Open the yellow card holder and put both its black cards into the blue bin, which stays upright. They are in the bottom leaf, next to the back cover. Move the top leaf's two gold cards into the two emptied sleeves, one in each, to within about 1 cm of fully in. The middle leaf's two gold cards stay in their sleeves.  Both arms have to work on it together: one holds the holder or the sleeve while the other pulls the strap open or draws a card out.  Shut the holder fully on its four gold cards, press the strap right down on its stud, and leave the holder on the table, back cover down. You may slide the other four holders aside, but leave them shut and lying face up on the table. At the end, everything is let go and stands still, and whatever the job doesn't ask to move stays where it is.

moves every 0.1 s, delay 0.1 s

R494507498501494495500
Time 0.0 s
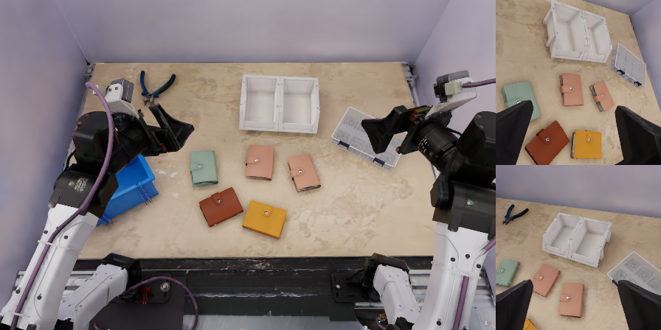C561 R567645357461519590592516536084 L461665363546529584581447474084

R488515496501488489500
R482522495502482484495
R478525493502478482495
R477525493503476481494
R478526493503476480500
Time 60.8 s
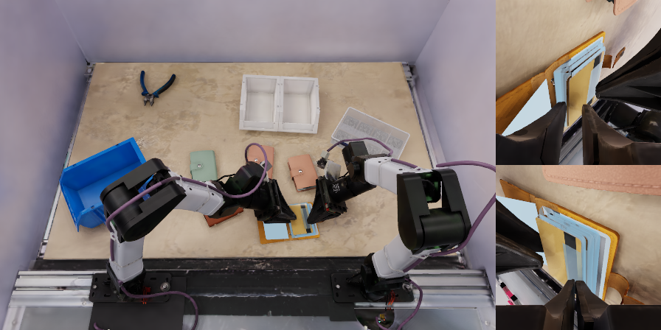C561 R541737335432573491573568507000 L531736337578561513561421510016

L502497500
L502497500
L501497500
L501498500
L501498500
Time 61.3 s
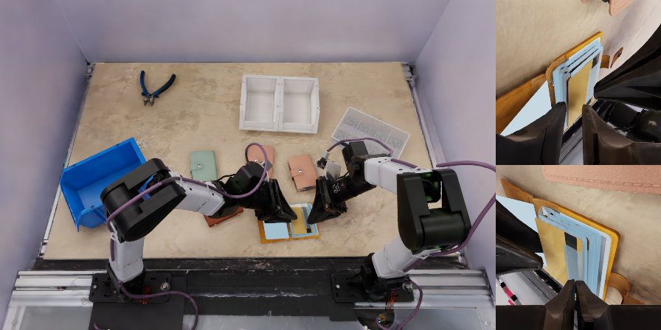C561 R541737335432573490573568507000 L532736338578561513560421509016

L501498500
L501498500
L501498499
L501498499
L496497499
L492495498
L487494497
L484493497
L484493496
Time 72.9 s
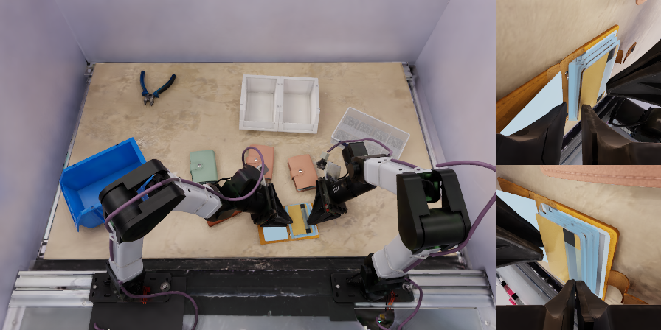C561 R541737334433573489573568506000 L529738335577563511562422510015

R501500503 L506490505502500496500
R501500503 L506490505502500496500
R501500503 L506490505502500496500
R500500502 L506490504502500497500
R500500502 L507490503502500497500
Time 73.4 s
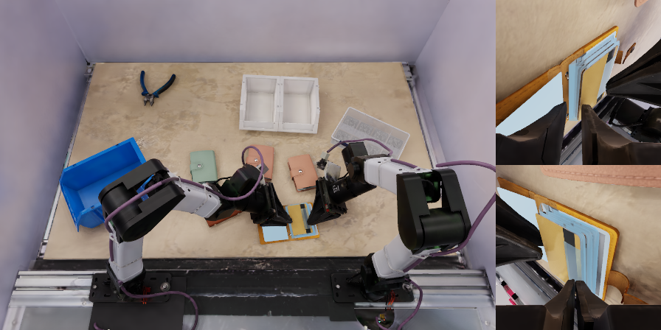C561 R541737334433573489573568506000 L529738336577562511562422510015

R500500502 L507491503502500497500
R501500503 L506491503502500497500
R501500503 L506492502502500497500
R500500503 L504494501
R500500502 L503496500
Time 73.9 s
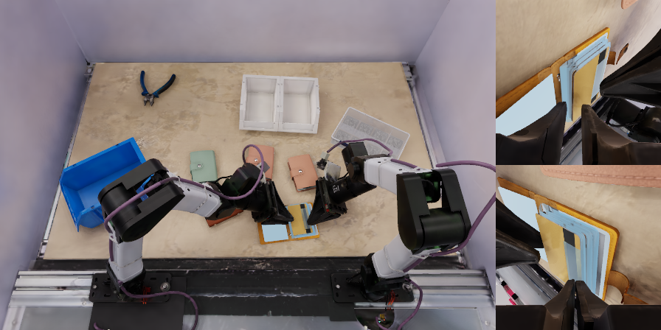C561 R541737334433573489573568506000 L530736337579561512560420509015

R500500502
R501500503
R501500503
R501500503
R500500502 L501501500
R500500502 L502502500
R500500502 L503502501
R500500503 L503503501
R501500503 L502504500
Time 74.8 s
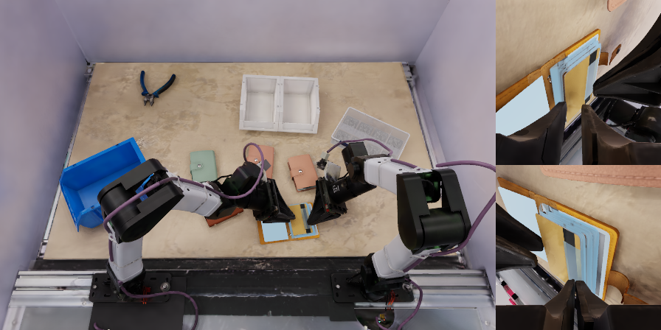C561 R541737334433573489573568506000 L531735337580559513559419508015

R501500503 L501505499
R501500503 L500507499
R500500502 L500507499
R500500502 L500506499
R500500502 L500506498
R501500503 L500507498
R501500503 L499506498
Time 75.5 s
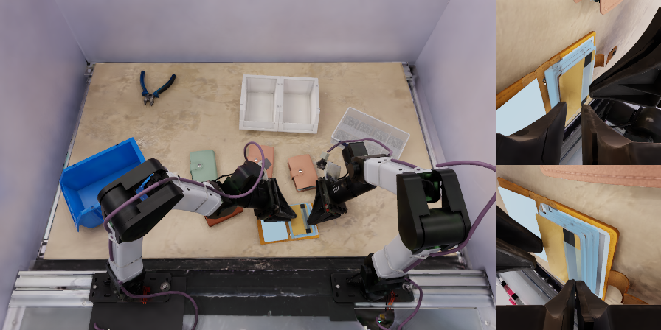C561 R541737334433573489573568506000 L531735338580559514558419508015

R500500503 L499505499
R500500502 L499503499
R500500502 L499503499
R501500503 L499503499
R500500503 L498503499
R500500503 L498503499
R500500502 L498503499
R501500503 L498503499
R501500503 L498503499
R500500503 L498503499
R500500502 L498503499
R500500502 L498503499
R501500503 L498503499
R501500503 L499502499
R500500503 L499502499
R500500502 L499502499
R500500502 L499502499
R500500503 L499502499
R500500503 L499502499
R500500502 L495499498
R501500503 L492497498
R501500503 L489494497
R500500503 L486492497
R500500502 L485493495
R500500502 L486493495
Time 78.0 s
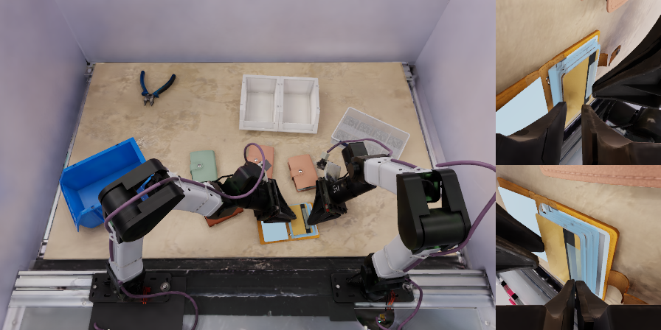C561 R541737334433573489573568506000 L530736337579560513560420509015

R501500503 L491489499502501497500
R500500502 L496484502503501495500
R500500502 L499483504504501495500
R500500502 L502484504504501495500
R501500503 L503485504504501495500
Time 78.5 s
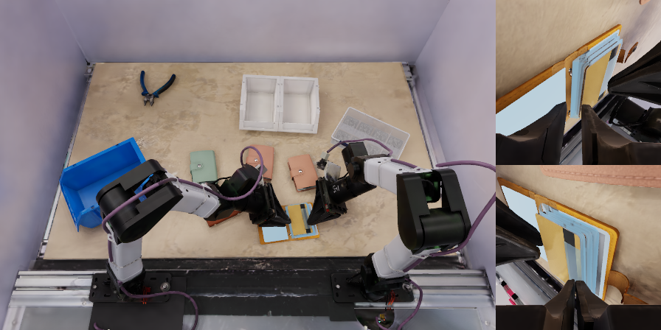C561 R541737334433573489573568506000 L528738335576564511563423512015

R501500503 L505486504504501494500
R500500502 L506487505504501494500
R500500502 L507488505504501495500
R500500502 L507487505504501495500
R500500503 L507487505504501495500
R500500503 L507487506504501495500
R500500502 L506487506504501495500
R501500503 L506487506504501495500
R501500503 L507488506504501495500
R500500503 L507488504504501495500
R500500502 L506489504503501496500
R500500502 L504492502502501497500
R500500503 L502494501
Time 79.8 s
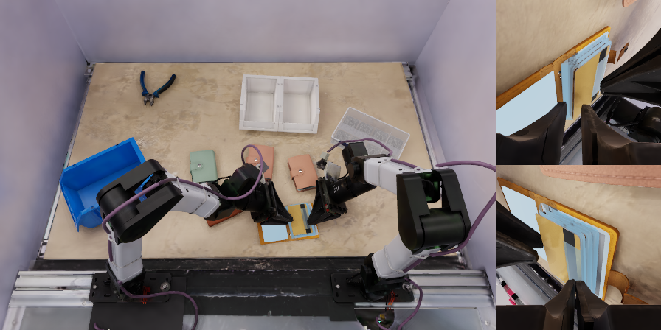C561 R541737334433573489573568506000 L529736336578561513560421509015

R500500503 L501496500
R500500502 L500498500
R501500503
R501500503
R500500503
R500500502
R500500502
R500500503
R500500502 L500499500
R500500503 L501500500
R501500503 L502501501
R501500503 L503502501
R500500503 L504503501
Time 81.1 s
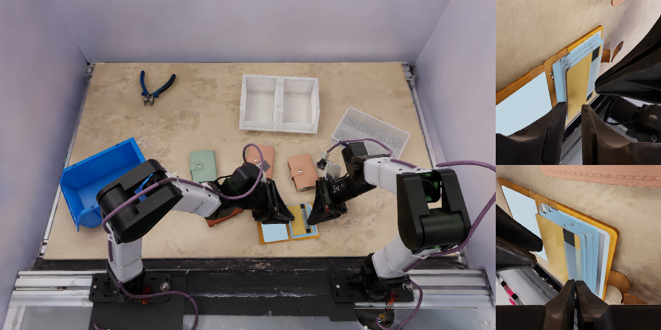C561 R541737334433573489573568506000 L530735337580559512559420508015

R500500502 L503505500
R500500502 L502506499
R500500503 L501508498
R500500502 L501508498
R500500502 L501508498
R501500503 L500508499
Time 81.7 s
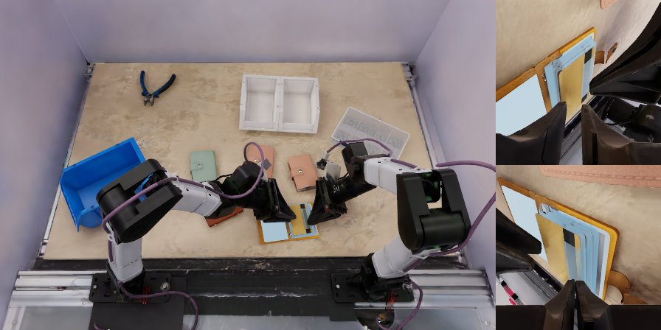C561 R541737334433573489573568506000 L531734337580558513558419507015

R501500503 L500507500
R500500503 L500505500
R500500502
R500500502
R500500503
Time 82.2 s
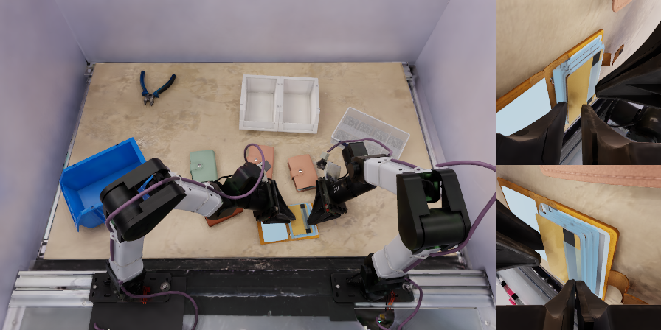C561 R541737334433573489573568506000 L531736337579560512559420508015

R500500503
R500500502
R501500503
R501500503
R500500503 L501500499500498500500
R500500502 L502499499500497500500
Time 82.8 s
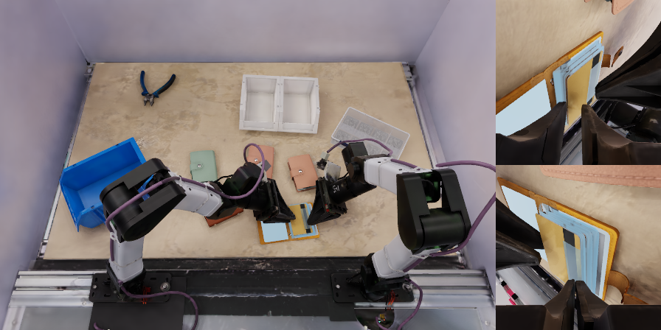C561 R541737334433573489573568506000 L531736338579560513559420508015

R500500502 L502498499
R500500503 L503497499
R500500503 L503495499
R500500503 L504493499
R501500503 L505491499
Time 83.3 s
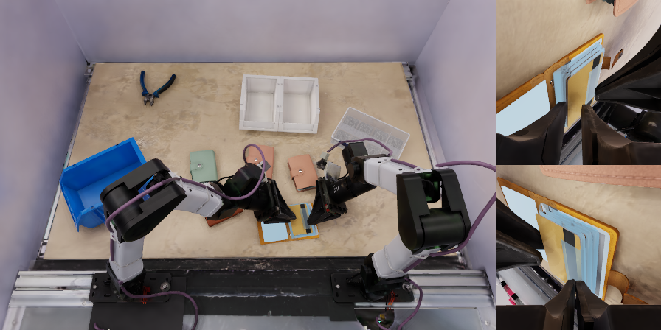C561 R541737334433573489573568506000 L531736338579560514559420510015

R500500503 L506489499
R500500503 L506489499
R500500502 L505489499
R500500503 L505489498
R500500503 L505489498
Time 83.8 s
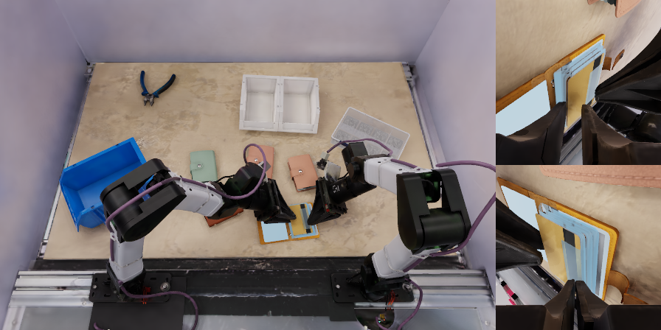C561 R541737334433573489573568506000 L531736338578561514560421511015

R500500503 L505489498
R500500503 L505488499
R500500503 L505489499
R500500503 L505488499
R500500503 L503493499501500499500
R500500503 L500497499500500500500
R500500503 L497501499499500501500
R500500503 L494505499499500502500
R500500503 L494505499
R500500503 L494505499
R500500502 L492502499
R500500503 L490499498500500500500
R500500503 L488496497501501500500
R500500503 L487492495501502499500
R500500503 L486490494501502498500
R500500503 L486489494501503498500
R500500503 L487492494501503498500
R500500503 L488495495
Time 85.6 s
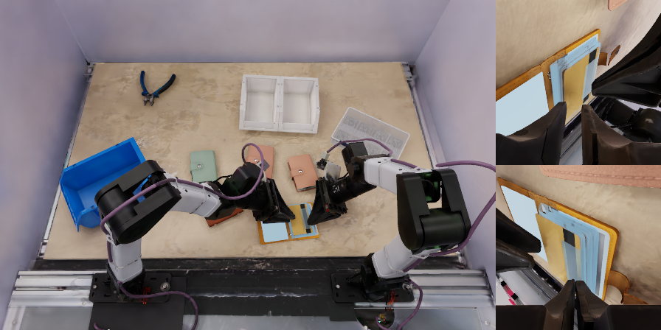C561 R541737334433573489573568506000 L530734337579560514559420510015

R500500503 L490500494
R500500503 L492501495
R500500503 L494502496
R500500503 L495503496
R500500503 L497505496
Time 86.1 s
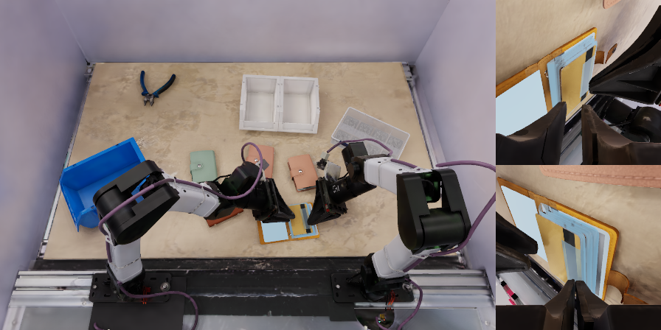C561 R541737334433573489573568506000 L530733337579559514558419510015

R500500503 L498506496
R500500503 L497506496
R500500503 L496506497
R500500503 L496504497
R500500503 L496503497
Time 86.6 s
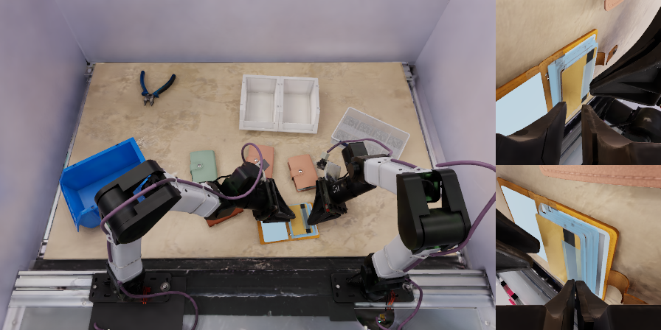C561 R541737334433573489573568506000 L530734337580559514558419510015

R500500502 L496504497
R500500503 L496504497
R500500503 L497504496
R500500503 L497504496
R500500503 L497504497
R500500503 L497504498
R500500503 L497504498
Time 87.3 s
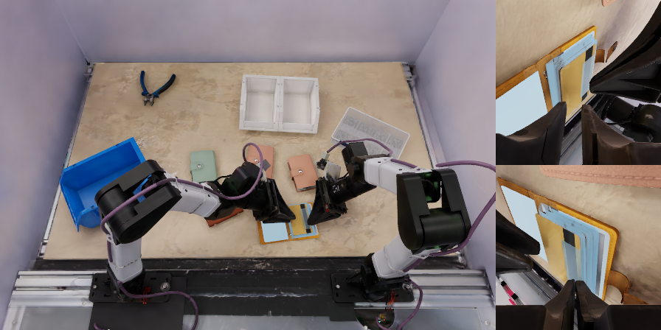C561 R541737334433573489573568506000 L530734337580558513558419508015

R500500503 L497503499
R500500503 L498502500
R500500503
R500500503
R500500503
R500500503 L501501501
R500500503 L502502501
R500500503 L503503501
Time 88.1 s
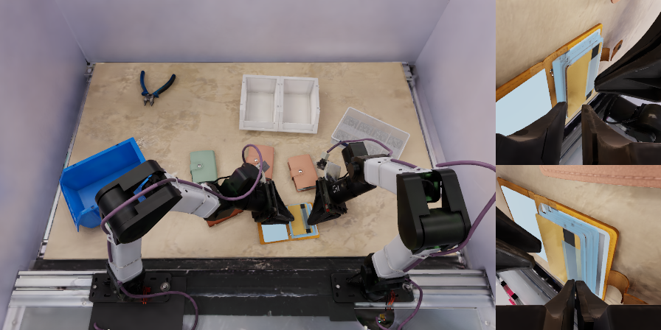C561 R541737334433573489573568506000 L530735336580559512559419508015

R500500503 L504502502
R500500503 L506501502
R500500503 L507500502
R500500503 L507498503
R500500503 L507495503
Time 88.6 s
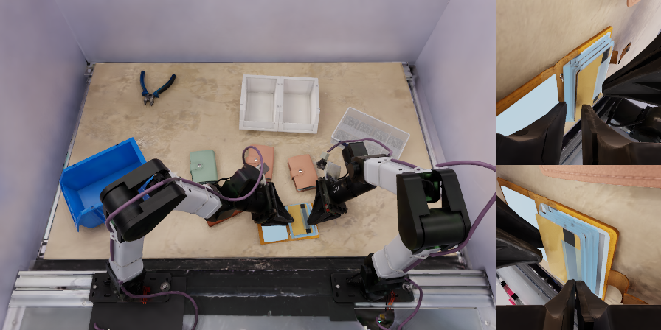C561 R541737334433573489573568506000 L529738336579561512560420509015

R500500503 L507493504
R500500503 L507493503
R500500503 L507492504
R500500503 L507493504
R500500503 L506493505
R500500503 L505494504
R500500503 L503497503
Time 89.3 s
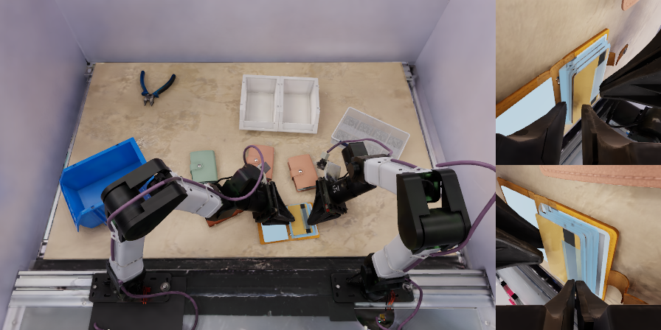C561 R541737334433573489573568506000 L530737337579560512559420509015

R500500503
R500500503
R500500503
R500500503
R500500503
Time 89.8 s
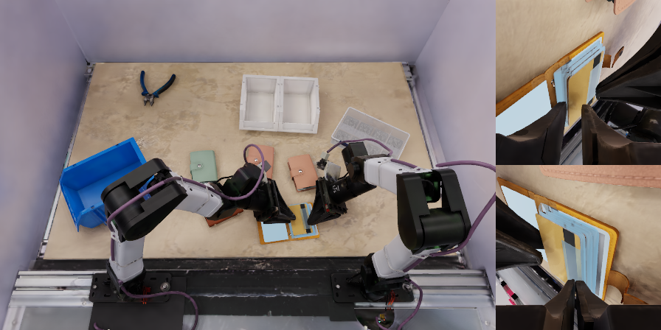C561 R541737334433573489573568506000 L531737337579559513559419509015

R500500503
R500500503 L500499498
R500500503 L500499497
R500500503 L501499496499501500500
R500500503 L501499496499502499500
R500500503 L501498496
R500500503 L501498496
R500500503 L501497496
R500500503 L502496497500502498500
R500500503 L503495497500502497500
R500500503 L504493498501502497500
R500500503 L505492498501502496500
R500500503 L505491498501502495500
R500500503 L505491499502502496500
R500500503 L505491498501502496500
R500500503 L505491498501502496500
R500500503 L505491499501502496500
R500500503 L505491498501502496500
R500500503 L505491498501502496500
R500500503 L505492498501502496500
R500500503 L505492499501502496500
R500500503 L505492499501502496500
R500500503 L505492499501502496500
R500500503 L504492499501502496500
R500500503 L504493498501503496500
R500500503 L504493497501503496500
R500500503 L504493496500503496500
R500500503 L504492495500504496500
R500500503 L504492494500504496500
R500500503 L504492493499504496500
R500500503 L504493494499504496500
R500500503 L504493494499504496500
R500500503 L503494495499503497500
R501501503 L501497496
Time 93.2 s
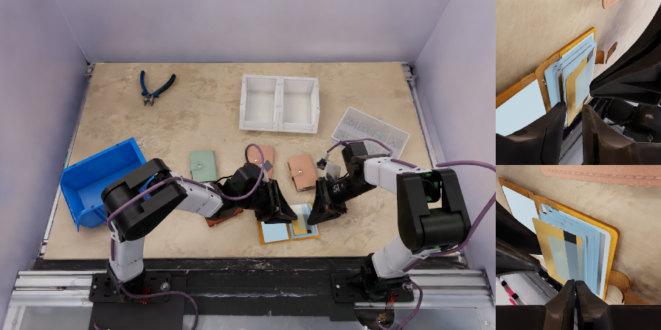C561 R541737334433573489573568506000 L532735337582556511556417507016

R501501503 L500499497
R501501503 L499501498
R500501503 L499502498
R500501502 L498502499
R500501503 L498503499
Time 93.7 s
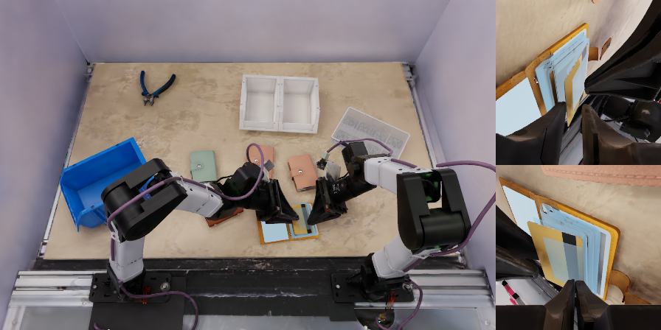C561 R541737334432573489573568506000 L533734336583554510554416507016

R501501503 L498503499
R501501503 L498503499
R501501503 L498503499
R500501502 L498503499
R500501502 L498503499
R500501502 L498502500
R501501503 L498502501
R501501503 L498502501
R501501503 L498502501
R500501503 L498502501
R500501503 L498502501
R500501503 L499501502
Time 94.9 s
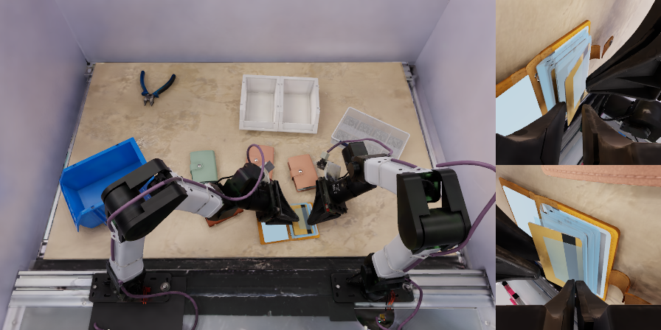C561 R541737334432573489573568506000 L533734335583555509555417507016

R501501503 L499501502
R501501503 L499501502
R501501503 L499500502
R500501502 L499500502
R500501502 L499500502
R500501503 L499500502
R501501503 L500497502502498498500
R501501503 L501495502503495495500
R501501503 L501493502503494493500
